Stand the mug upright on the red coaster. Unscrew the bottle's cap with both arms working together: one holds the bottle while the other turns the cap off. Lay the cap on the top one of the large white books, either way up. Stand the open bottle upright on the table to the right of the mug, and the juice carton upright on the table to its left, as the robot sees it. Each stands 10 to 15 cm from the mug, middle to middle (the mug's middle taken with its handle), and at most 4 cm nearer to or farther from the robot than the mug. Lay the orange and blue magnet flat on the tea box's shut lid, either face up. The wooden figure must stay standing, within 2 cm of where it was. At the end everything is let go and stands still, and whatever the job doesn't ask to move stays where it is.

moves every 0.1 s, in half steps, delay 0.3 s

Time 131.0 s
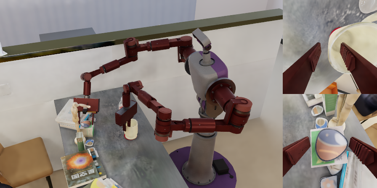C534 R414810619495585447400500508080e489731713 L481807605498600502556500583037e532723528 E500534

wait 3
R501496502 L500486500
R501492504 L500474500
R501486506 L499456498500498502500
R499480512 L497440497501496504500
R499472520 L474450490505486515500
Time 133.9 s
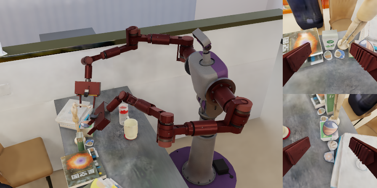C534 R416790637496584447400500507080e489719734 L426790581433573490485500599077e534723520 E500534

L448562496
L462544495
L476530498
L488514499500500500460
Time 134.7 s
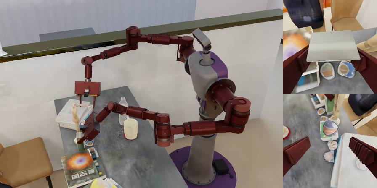C534 R416790637496584447400500507080e489719734 L411807579433573488484501599051e532734532 E500534

L500498500500500500488
L500490500
L500484500
L500470500
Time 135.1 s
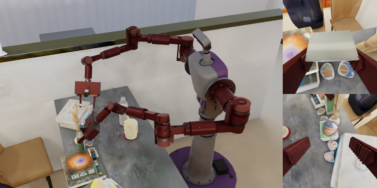C534 R416790637496584447400500507080e489719734 L411806579433573489484501599051e532733532 E500534

L500456500
L498462500
L498472500
L500486500
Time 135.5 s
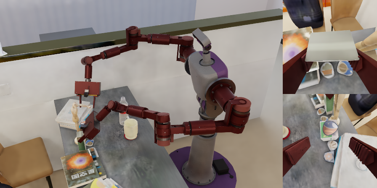C534 R416790637496584447400500507080e489719734 L411802580434574489484501599050e532732531 E500534

L498494500
hold
hold
hold
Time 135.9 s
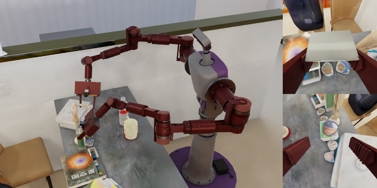C534 R416790637496584447400500507080e489719734 L411799580434574489484501599050e532729530 E500534

L506490501500508500490
L511480505500516500490
L537466511500532500490
L560458516502546500490
L590462517502554500490
L615472519502558500490
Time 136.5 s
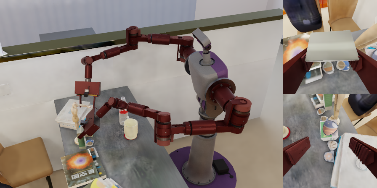C534 R416790637496584447400500508080e489719734 L415796582433574497497501600050e534727521 E500534

L625484517502556500490
L625492511502554500490
L625500509500552500490
L626504507502548500490e556524419
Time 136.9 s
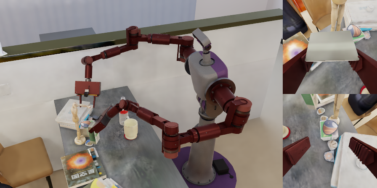C534 R416790638496584447400500508080e490719735 L438791587438574526539501592050e542724497 E500534

L628512507502548500490e558532427
L627520503502546499490
L626526499500546498490
L624530498500546498490
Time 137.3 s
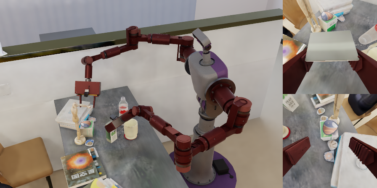C534 R416790638496584447400500508080e490719735 L464792589452574548572502570050e553727479 E500534

L612536497502544499490e546548461
L602542495502544499490e542556471
L569542496500534498490
L537536498500522498490
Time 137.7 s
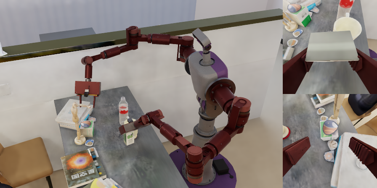C534 R416790638496584447400500508080e490719735 L490798589472574561592501540050e563733470 E500534

L515530499500510498490
L504526499
L500512500
Le504512501
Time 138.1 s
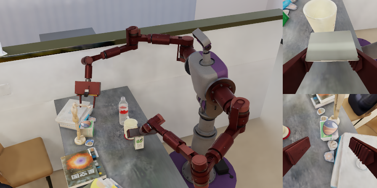C534 R416790637496584447400500507080e489719734 L501806588485574566597500523050e567740467 E500534

Le504512499
hold
hold
hold
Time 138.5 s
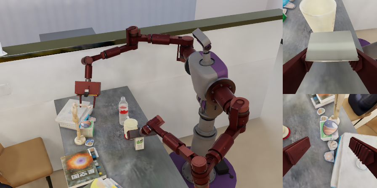C534 R416790637496584447400500507080e489719734 L500806589485573566597500523050e567742467 E500534

L500500500500500500522
L500500500500500500522
L500500500500500500510
hold
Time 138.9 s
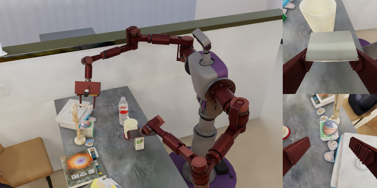C534 R416790637496584447400500507080e489719734 L500806589485573567597500523062e567742467 E500534

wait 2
L502492492
L501484486
L505464468
L511448455
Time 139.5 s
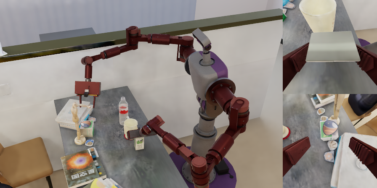C534 R416790637496584447400500508080e489719735 L500806589485573566597500523071e568742466 E500534

L510444449
L510444449e541496473
L507458463e531504481
L505476477
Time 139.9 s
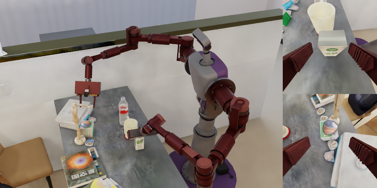C534 R416790638496584447400500508080e490719735 L502798580485573566597500523071e573740463 E500534

L502490490
L501496496
L500500500
hold
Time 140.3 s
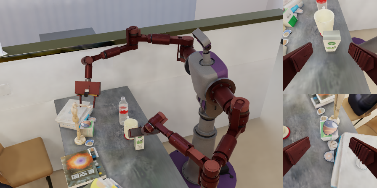C534 R416790638496584447400500508080e490719735 L503791575484573566597500523071e577739460 E500534

hold
hold
hold
hold
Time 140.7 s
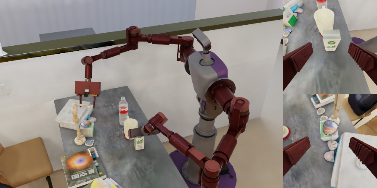C534 R416790638496584447400500508080e490719735 L503791575484573566597500523071e578739459 E500534

hold
hold
hold
hold
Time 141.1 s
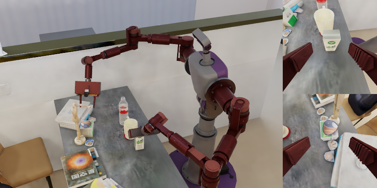C534 R416790638496584447400500508080e490719735 L503791575484573566597500523071e578739459 E500534

hold
hold
hold
hold
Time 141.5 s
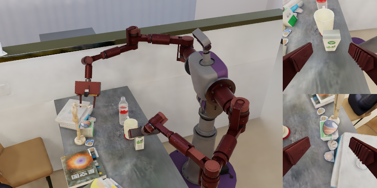C534 R416790638496584447400500508080e490719735 L503791575484573566597500523071e578739459 E500534

done
